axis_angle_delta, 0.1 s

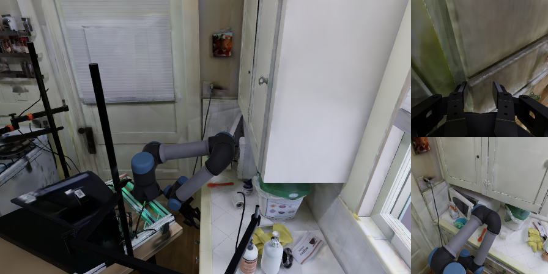R 215 -198 -246, 19 -82 -54, -98 -19 -5, 36. Camera -518 -1015 969, 61 63 -48, 72 -69 0

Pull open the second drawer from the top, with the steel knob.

position: -0.2 0.3 0.0; rotation: 0.94 0.30 0.13 0.1; gripper: 3.6
